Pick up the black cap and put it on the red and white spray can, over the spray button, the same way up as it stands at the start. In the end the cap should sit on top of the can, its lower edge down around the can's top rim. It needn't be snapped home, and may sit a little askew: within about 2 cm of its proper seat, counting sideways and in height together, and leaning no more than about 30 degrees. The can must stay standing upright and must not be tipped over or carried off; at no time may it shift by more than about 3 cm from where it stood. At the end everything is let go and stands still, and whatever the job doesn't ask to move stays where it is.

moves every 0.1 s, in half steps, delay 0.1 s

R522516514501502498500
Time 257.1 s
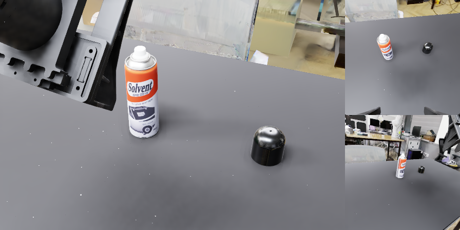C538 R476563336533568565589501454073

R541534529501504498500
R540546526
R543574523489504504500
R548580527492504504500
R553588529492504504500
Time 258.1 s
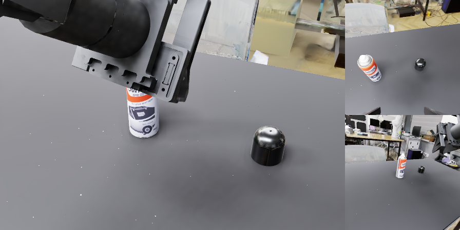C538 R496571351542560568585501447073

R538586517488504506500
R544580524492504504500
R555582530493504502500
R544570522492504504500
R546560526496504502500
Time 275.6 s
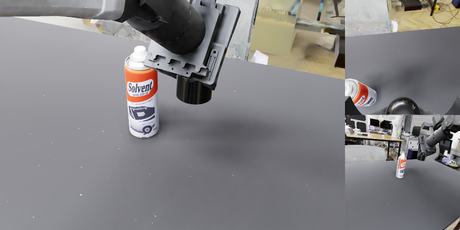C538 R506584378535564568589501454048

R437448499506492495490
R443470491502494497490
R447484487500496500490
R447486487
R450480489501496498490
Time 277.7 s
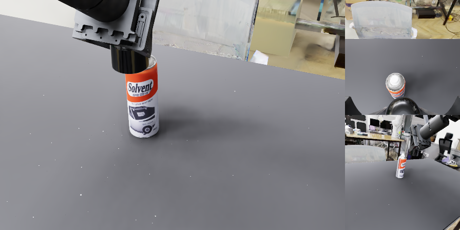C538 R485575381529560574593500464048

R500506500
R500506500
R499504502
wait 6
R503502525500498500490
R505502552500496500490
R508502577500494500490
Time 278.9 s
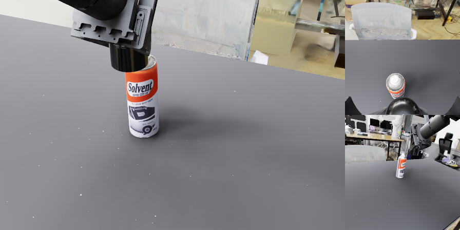C538 R485574382529560575593500464048

R509506580497494500490
R506510558
R506510551
R507508546500496500490
R506508541
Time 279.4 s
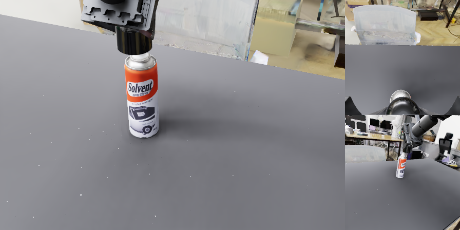C538 R486575393527560575594500466048

R505520529
R503526522
R503526522
R503524522
R501520521
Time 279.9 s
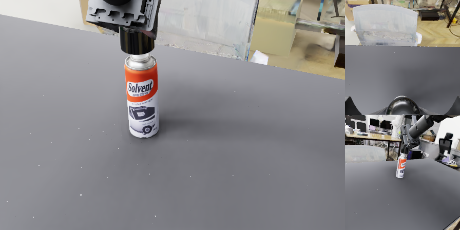C538 R486578397527561575594500466048

R502520520
R503524515
R503528510
R502532507
R501536506493498502490
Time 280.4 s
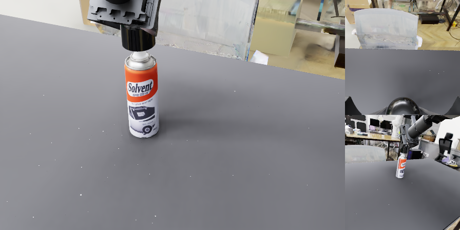C538 R486577399527558577594500466048

R501536506493498502490
R502536504493498502490
R502534504493498502490
R499526504
R500512503
hold
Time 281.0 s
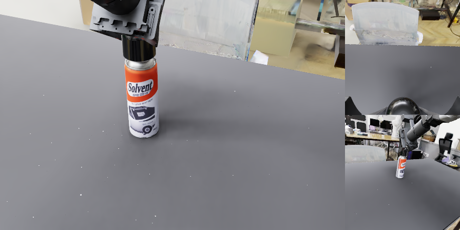C538 R486582399527561575594500466048

R500490503
R502490501
R502490501
R502490501
R502490501
R502492501
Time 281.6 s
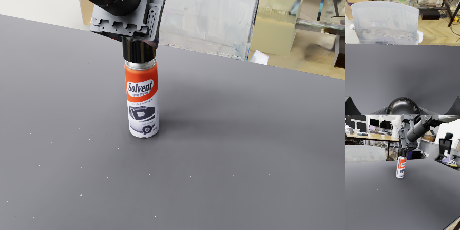C538 R486582399526561575594500467048

R502494501
hold
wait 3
R501508498
R501516498
R501524498
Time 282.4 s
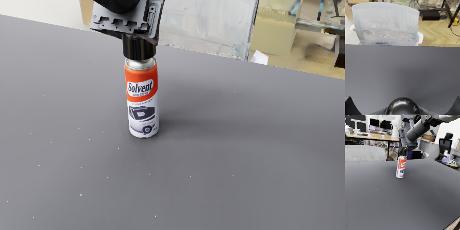C538 R486581400526560575594500467048

R501534496
R497540490
R495546486493500502490
R497544488493502502490
R497544488493502502490
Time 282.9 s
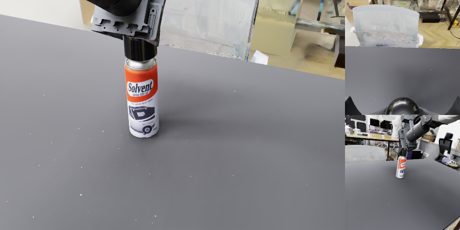C538 R487582400527559577594500467048

R497542488493502502490
R495546486493500502490
R495546486492500504490
R495542486492500504490
R497536488493502502490
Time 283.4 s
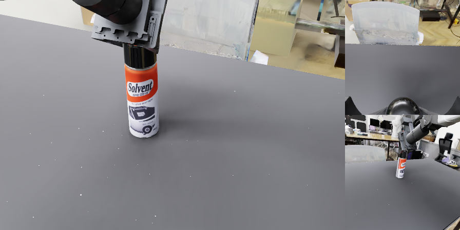C538 R487585400527559576594500467048

R497534488493502502490
R497536488493502502490
R499534489493500502490
R497534488493500502490
R497532488493500502490
R497532488493502502490
R497530488490500503490
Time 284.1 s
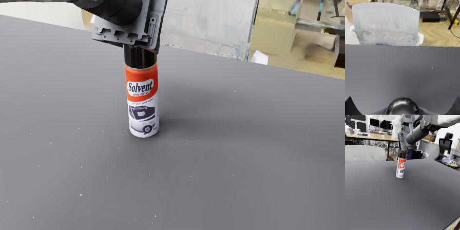C538 R487585400527558577594500467048

R497530488490500503490
R497530488492500504490
R496530489492500504490
R497528488492500504490
R497528488492500504490
R499528489492502504490
R499528489492502504490
R499528489492502504490
R499528489492500504490
R497528490493500502490
R497528490493500502490
R497528490493502502490
R497528490492502504490
R497528490492500504490
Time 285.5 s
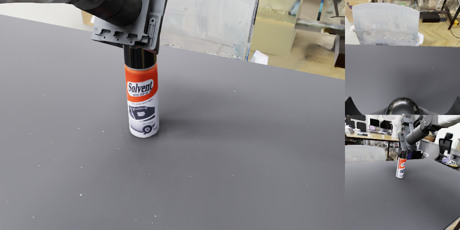C538 R486585400527558577594500467048

R498520493493500502490
R499514494493500502490
R501506496496500502490
R503498500
R501504498
R500508500
R500510500
R500516500497502500490
R500520497
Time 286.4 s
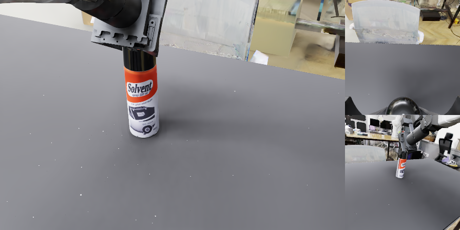C538 R486586399527559576594500467048

R499524494495502504490
R499524494495500504490
R499524494495500504490
R498524493495500504490
R498524493493500502490
R498524493493502502490
R499522494493502502490
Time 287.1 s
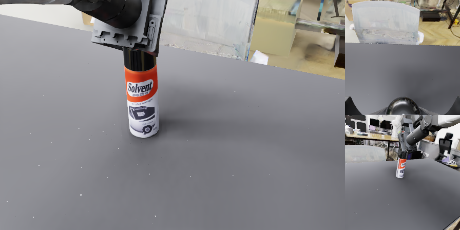C538 R486586399527559576594500467048

R501522493493502502490
R499522494495500504490
R499522494495500504490
R498524493495500504490
R498524493493500502490
R498524493493502502490
R501524493493502502490
R497534490492502504490
R495544486489500504490
R494554485488500506490
R492562481485500506490
R492562481485500506490
R494558482485502506490
R495550484486502505490
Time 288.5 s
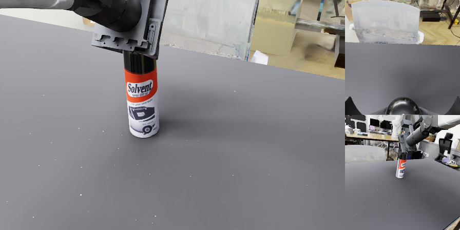C538 R486587399527559577594500467048

R494552485486500505490
R496526495492500504490
R500500503499500502490
R500500503499500502526
R500502503499500502526
R500502503499500502525
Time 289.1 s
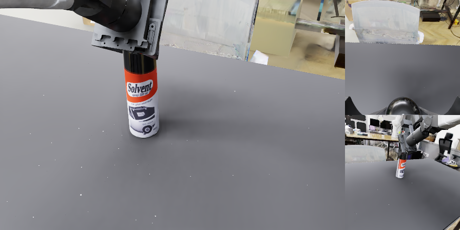C538 R486589398526561575594500467059

R505482514507502498500
R506460518512502497500
R507452521514502495500
R505454519514500495500
R496434492512500497500
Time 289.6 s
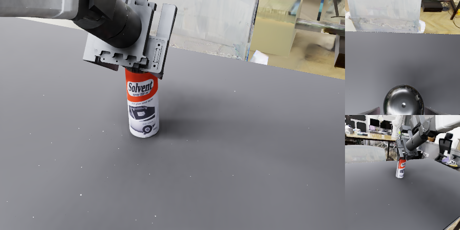C538 R485594397525565572594500467074

R485418463511500496500
R476398433510500497500
R471384414510500497500
R472398425510500497500
R478424437507500498500
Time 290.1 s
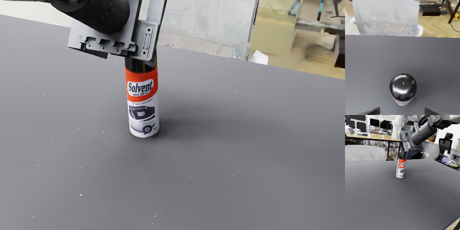C538 R482582388526562574594500467074

R487464462
R491490475
R495500484
R494496485
R495494486
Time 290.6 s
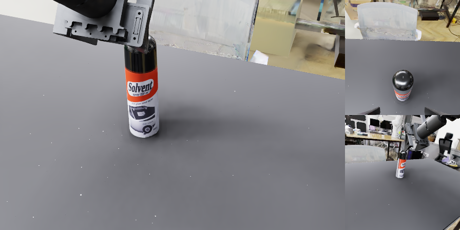C538 R481575383526560576594500467074

R495494486
R496490489
R498486493
R498486499
R498494499
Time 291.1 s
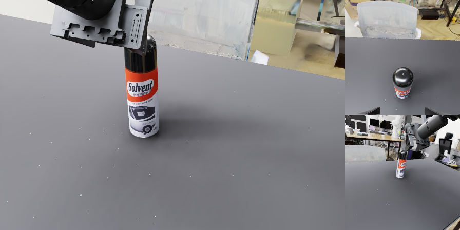C538 R480575382526560575594500467074

hold
R500504500
hold
hold
hold
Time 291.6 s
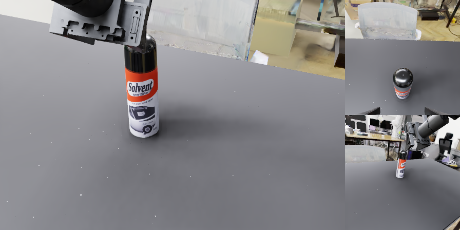C538 R480574382526560576594500467074

hold
hold
hold
hold
hold
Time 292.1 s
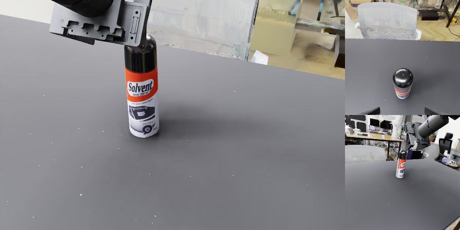C538 R480574382526560576594500467074

hold
hold
hold
hold
hold
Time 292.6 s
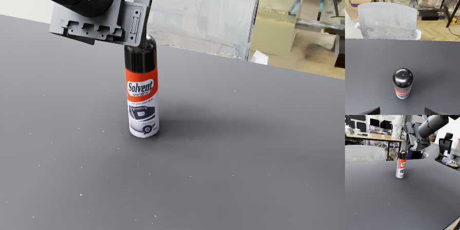C538 R480574382526560576594500467074

done
